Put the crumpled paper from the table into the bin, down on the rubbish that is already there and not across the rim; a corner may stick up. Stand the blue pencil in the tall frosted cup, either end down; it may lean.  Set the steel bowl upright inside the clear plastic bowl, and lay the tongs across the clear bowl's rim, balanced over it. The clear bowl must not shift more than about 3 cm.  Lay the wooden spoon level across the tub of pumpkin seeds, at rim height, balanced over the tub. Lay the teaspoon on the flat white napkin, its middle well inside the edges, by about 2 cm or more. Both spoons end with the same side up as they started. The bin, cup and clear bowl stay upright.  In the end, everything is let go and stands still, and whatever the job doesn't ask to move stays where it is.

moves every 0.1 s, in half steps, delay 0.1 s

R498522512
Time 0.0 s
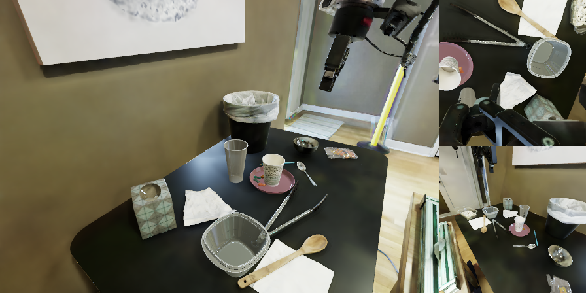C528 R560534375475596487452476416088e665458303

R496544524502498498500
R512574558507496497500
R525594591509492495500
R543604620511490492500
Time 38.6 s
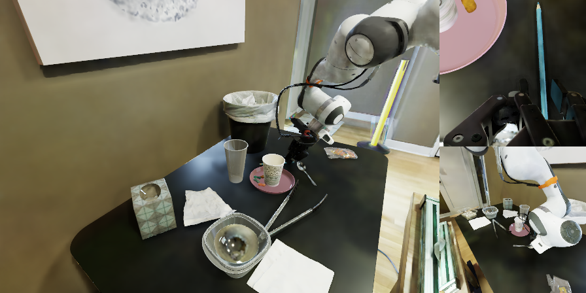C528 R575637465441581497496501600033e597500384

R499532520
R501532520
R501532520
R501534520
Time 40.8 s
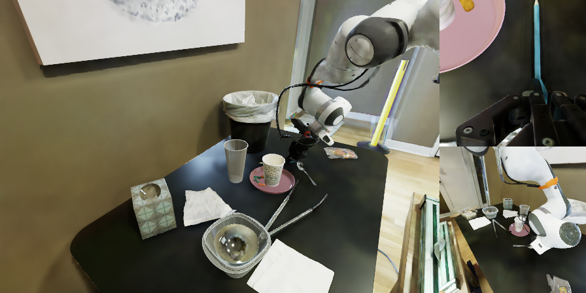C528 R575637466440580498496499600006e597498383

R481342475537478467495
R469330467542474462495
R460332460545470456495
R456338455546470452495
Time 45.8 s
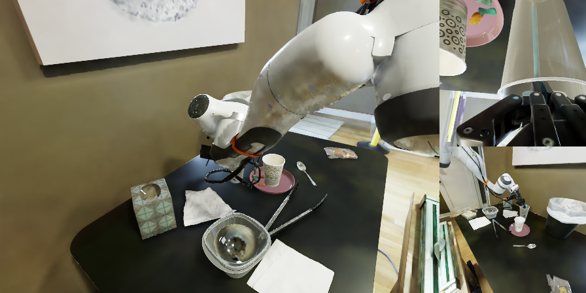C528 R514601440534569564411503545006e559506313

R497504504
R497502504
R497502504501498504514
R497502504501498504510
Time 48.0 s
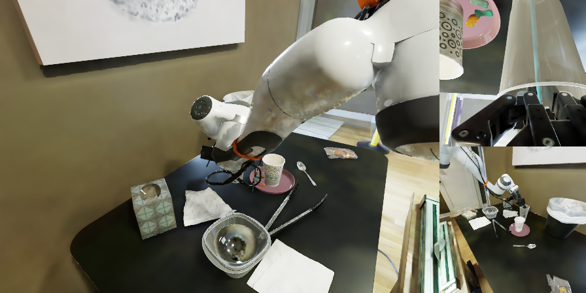C528 R514601440531569565410500543017e559507311

R484440431
R520442448492504499500
R556446474490504501500
R601474515478498501500
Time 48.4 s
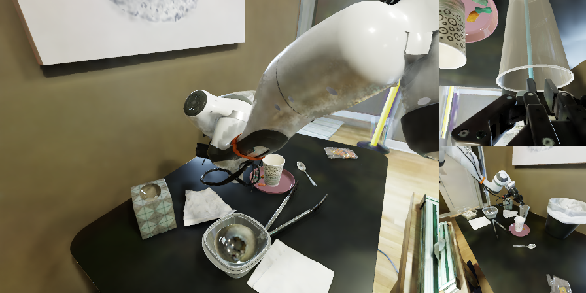C528 R511594434530567568409499542017e561503306

R629500545466492499500
R644526552455484501500
R649542546447480506500
R644552527442476510505
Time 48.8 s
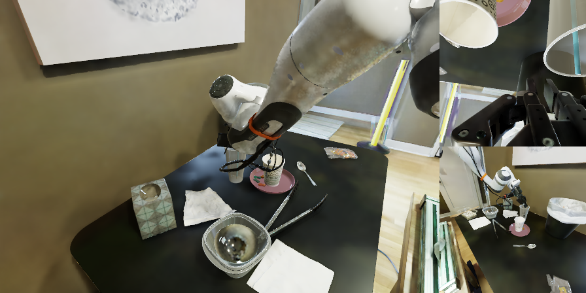C528 R531593442531573561408507538017e565494312

R634554512439472515505
R626554497441470517507
R619554487440468521500
R616556481444466524506
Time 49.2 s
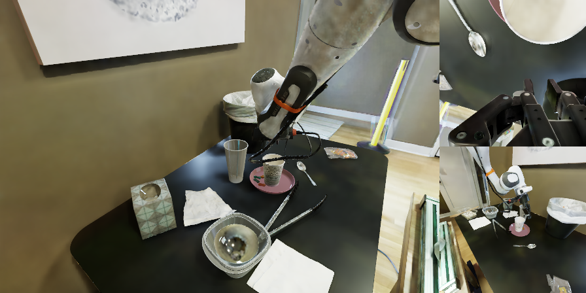C528 R556604449525587542404516524024e574481333

R612556480448466525500
R609560476452466525507
R605566473456468526500
R585572472464472523500
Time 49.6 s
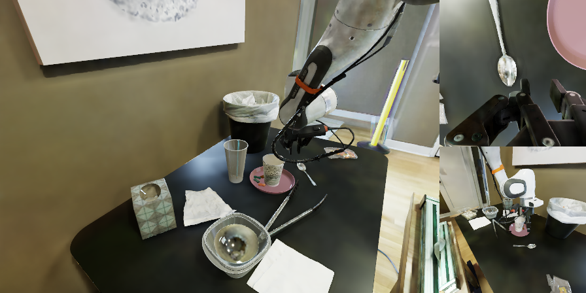C528 R578617447513597518401512505031e590474354

R569578474471474520500
R539570471477480517500
R516566472484486512500
R499544482491492509500
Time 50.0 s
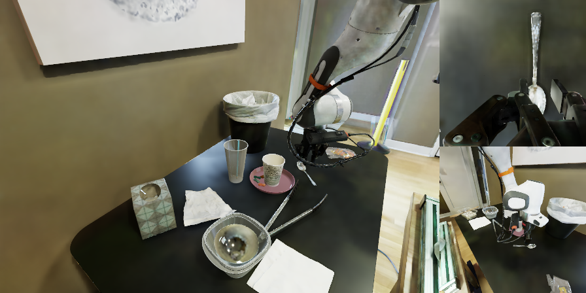C528 R592628443503600503400503492032e601475367

R487526492497496506500
R484510502
R485500506
R489498508
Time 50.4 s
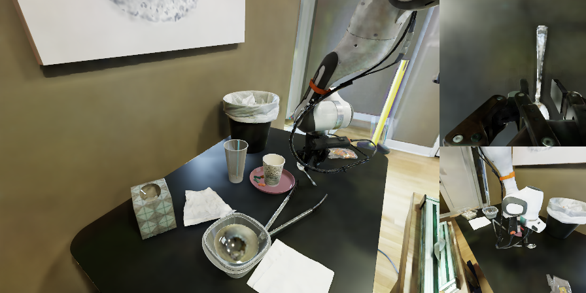C528 R592633440502600500401502489032e602477371

R491498509
R491498509
R493498507
R497498504
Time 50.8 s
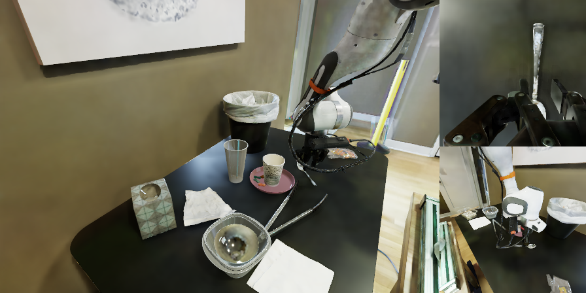C528 R591633441500600501401500489032e603478371

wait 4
R498506502
R497510504
R497514506
R499520506
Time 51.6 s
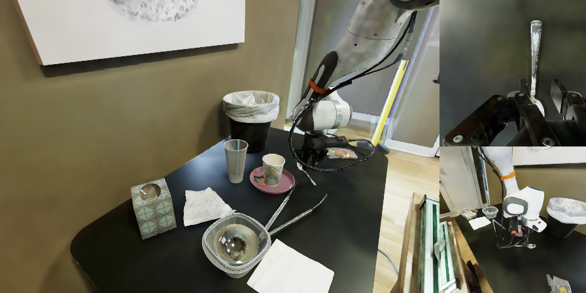C528 R591633442500600501401500489032e603478372

R501524504
R501522504
R501522504
R501522506
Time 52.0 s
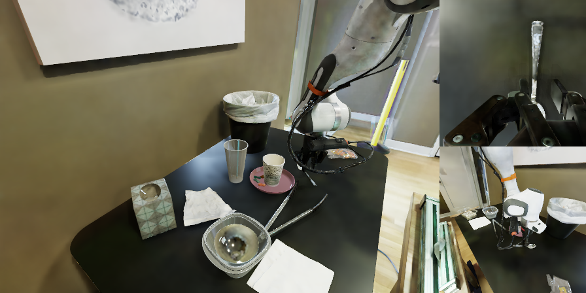C528 R591635442500600500401500489032e603479373

R499518506
R499520506
R499522506
R501520506
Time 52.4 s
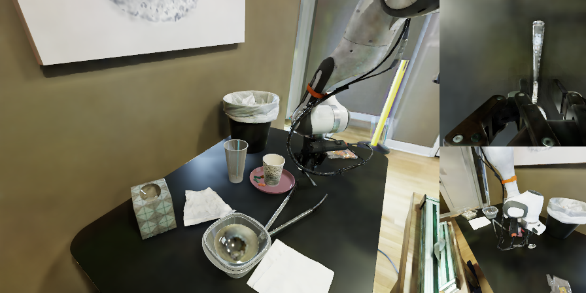C528 R591637442500600500401500489032e602481374

R501522504
R501522504
R501520506
R501518504
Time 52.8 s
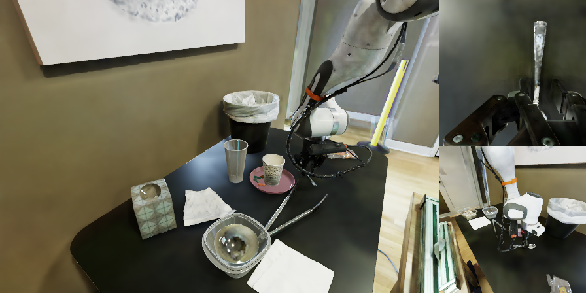C528 R591640441500600500401500489032e602482375

R501516504
R499514504
R499514504
R500500500
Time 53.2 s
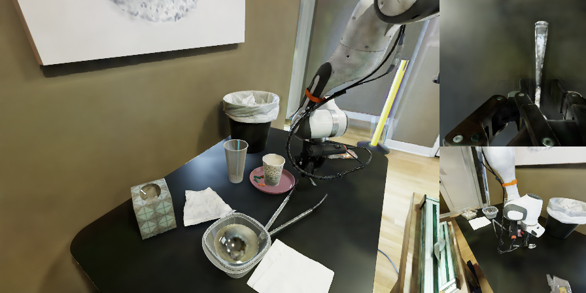C528 R591641441500600500401500489032e602483376

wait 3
R500500500500500500468
R500500500500500500468
R500496498500500500472
R503492496500500500482
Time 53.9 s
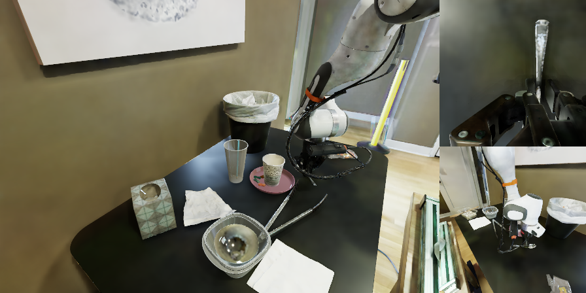C528 R591641442500600500401500489013e602483376

R503492496500500500492
R503492496
R503492496
R503492496
R503492496
R503492496
R503492494
R503494494
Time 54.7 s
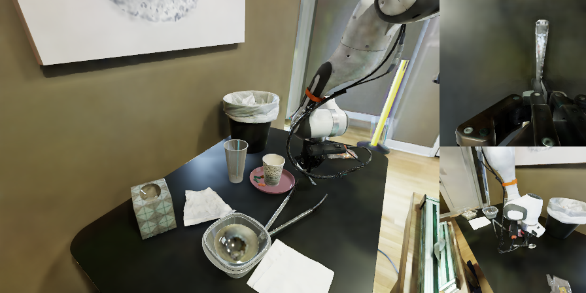C528 R591640442500600500401500489005e602483376

R503496494
R503498496
hold
hold
